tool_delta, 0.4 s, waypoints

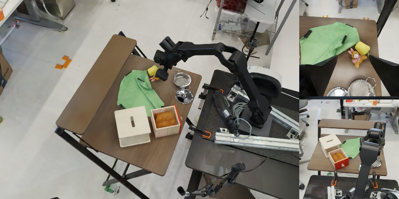R 50 1195 956, -50 85 16, 31 0 95, 82. Camera 1297, 0 84 54, 100 0 0

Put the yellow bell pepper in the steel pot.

R530550527495502509501
